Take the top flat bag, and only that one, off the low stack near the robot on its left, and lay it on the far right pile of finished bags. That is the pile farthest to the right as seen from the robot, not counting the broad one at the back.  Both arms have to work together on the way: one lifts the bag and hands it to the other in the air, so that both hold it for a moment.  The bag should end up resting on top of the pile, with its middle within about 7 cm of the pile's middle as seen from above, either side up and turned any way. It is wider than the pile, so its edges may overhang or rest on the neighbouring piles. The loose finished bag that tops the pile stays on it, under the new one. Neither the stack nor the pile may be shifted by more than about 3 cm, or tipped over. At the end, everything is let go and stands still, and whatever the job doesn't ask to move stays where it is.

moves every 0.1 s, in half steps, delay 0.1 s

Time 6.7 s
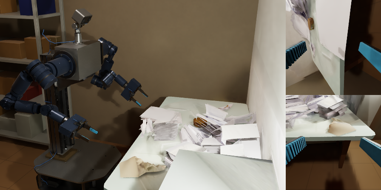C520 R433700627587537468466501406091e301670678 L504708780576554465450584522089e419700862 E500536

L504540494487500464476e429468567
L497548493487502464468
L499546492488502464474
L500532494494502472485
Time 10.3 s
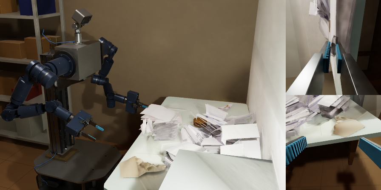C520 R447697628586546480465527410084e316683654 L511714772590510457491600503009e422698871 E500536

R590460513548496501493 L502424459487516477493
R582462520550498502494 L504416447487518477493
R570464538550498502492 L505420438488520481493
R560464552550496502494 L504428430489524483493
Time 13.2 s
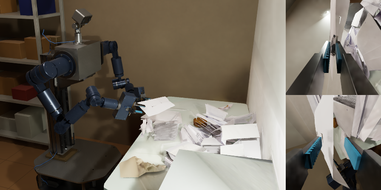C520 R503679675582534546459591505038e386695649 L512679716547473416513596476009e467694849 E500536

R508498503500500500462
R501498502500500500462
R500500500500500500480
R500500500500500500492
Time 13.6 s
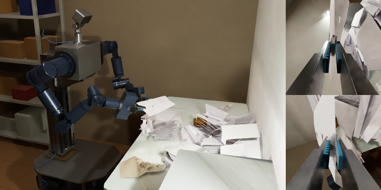C520 R504679675582534546459591504009e387695650 L512679716547473416513596476009e467694849 E500536

R500500500500500500492
R500498500500500500492
hold
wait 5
L500498500500500500534
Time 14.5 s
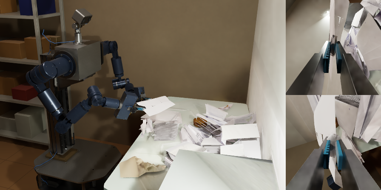C520 R504679675582534546459591504009e387695650 L512679716547473416513596476009e467694849 E500536

L500498500500500500534
L500500500500500500521
hold
hold
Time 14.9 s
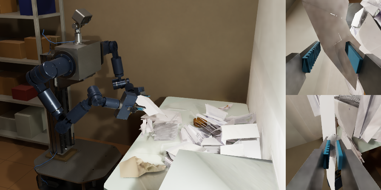C520 R504679675582534546459591504009e387695650 L512679716547473416513596477043e467694849 E500536

hold
hold
hold
L495502508
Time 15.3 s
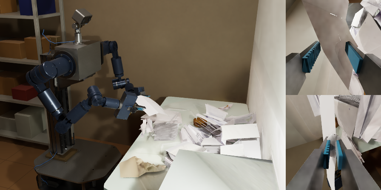C520 R504679675582534546459591504009e387695650 L512679716547473416513596477043e467694850 E500536

L491504516
R501498487499504498492 L482510532500500500512
R505496473498506494492 L473516549500500500512
R512492442494510489492 L469520554e463508555
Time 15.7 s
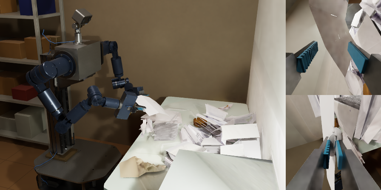C520 R505678673583533545461592505009e386695649 L509681722547473416513596476055e464695856 E500536

R518490416492516486492 L470520556e458508554
R519488392492520484492 L469522554
R522488378489524483492 L470520552
R524486376488524481492 L480512537
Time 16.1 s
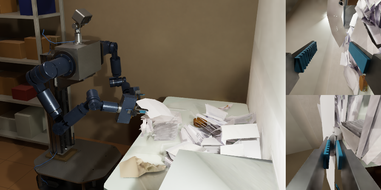C520 R509675652592524530473596503009e383696646 L503685734547473416513596476055e458695865 E500536

R522486378488522481492 L485508523
R524492376491522482492 L493504511e480502510
R528494376492522484492 L499502503e482504503
R533502378491520486492
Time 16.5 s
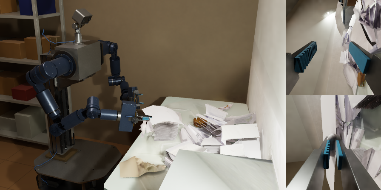C520 R515674625598514513486599499009e382695641 L501686737547473416513596477055e456695869 E500536

R536508380491520488492
R536512380494518489492
R537512381494518489492
R538514385495516491492
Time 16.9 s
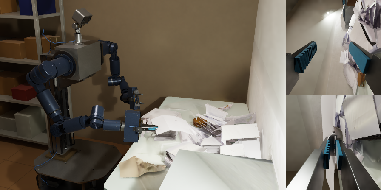C520 R523677600600506498494600494009e386691633 L501686736547473416513596476055e455696869 E500536

R539518393495516491492
R535520416496512495492
R533522445499508498492
R523516470
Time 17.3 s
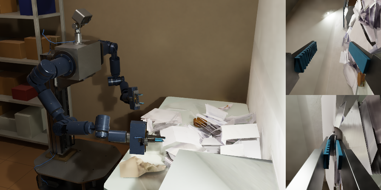C520 R530683582599503489496599490009e392686626 L501686736547473416513596476055e455696869 E500536

R514510491
R506504500
hold
hold
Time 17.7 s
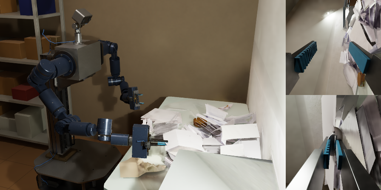C520 R532684581599502489497599490009e395684625 L501686736547473416513596476055e455696869 E500536

hold
R500506500500500504492
R497514499500500506492
R493528498500500511492
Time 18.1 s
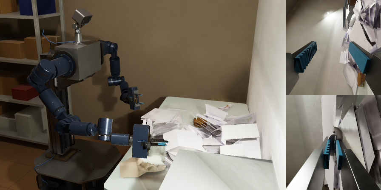C520 R532685582599504489495599491009e394684625 L501686736547473416513596476055e455696869 E500536

R492540501503500514492
R492542501501500515492
R492542501501500515492
R494532500500500511492
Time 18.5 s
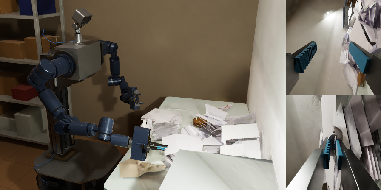C520 R531693581598514489485599493009e394684625 L501686736547473416513596476055e455696869 E500536

R496522500499500509492
R497510499
hold
hold
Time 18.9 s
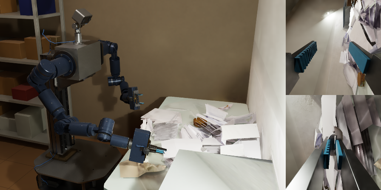C520 R530696581598518489481598493009e393684625 L501686736547473416513596476055e455696869 E500536

hold
R500502500500500500540
R500502500500500500540
R500502500500500500540
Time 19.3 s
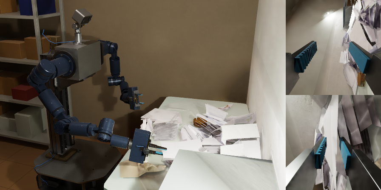C520 R530697581598518489481598493044e393684625 L501686736547473416513596476055e455696869 E500536

R500502500500500500540
R500504500500500500533
R500504500500500500513
R500502500
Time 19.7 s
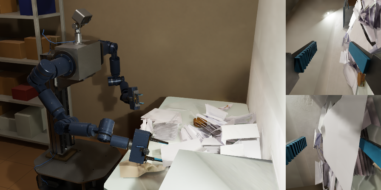C520 R530698581598519489481598493091e393684625 L501686736547473416513596476055e455696869 E500536

R500504500
R492502501
R484502502
R461500504
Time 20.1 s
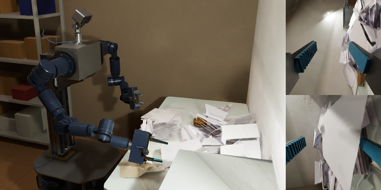C520 R528698582598518489481598492091e390686625 L501686736547473416513596476055e455696869 E500536

R445500506
R433488508
R427472510
R424462509
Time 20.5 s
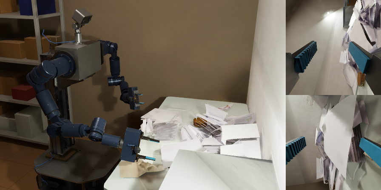C520 R515694584598518490481598493091e380690627 L501686737547473416513596477055e455696869 E500536

R426458508
R446468505
R465482504
R484494502
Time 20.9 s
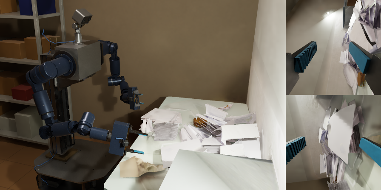C520 R503687585598518489481598493091e371693628 L501686737547473416513596476055e455696869 E500536

R496500500
hold
hold
hold
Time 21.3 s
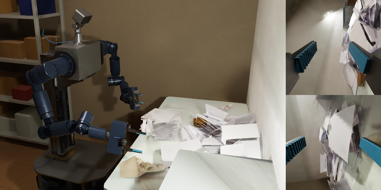C520 R503687585598518489481598493091e370693628 L501686736547473416513596476055e455696869 E500536

hold
hold
hold
hold
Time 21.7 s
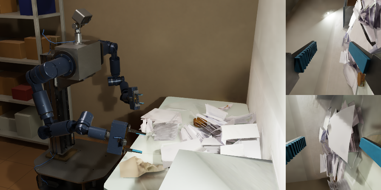C520 R503687585598518489481598493091e370693628 L501686736547473416513596476055e455696869 E500536

hold
hold
hold
hold
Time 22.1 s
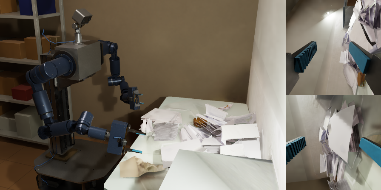C520 R503687585598518489481598493091e370693628 L501686736547473416513596476055e455696869 E500536

hold
hold
hold
hold
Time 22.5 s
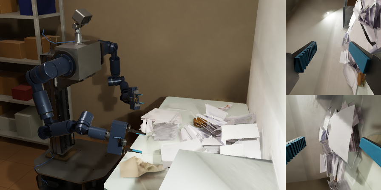C520 R503687585598518489481598493091e370693628 L501686736547473416513596476055e455696869 E500536

done
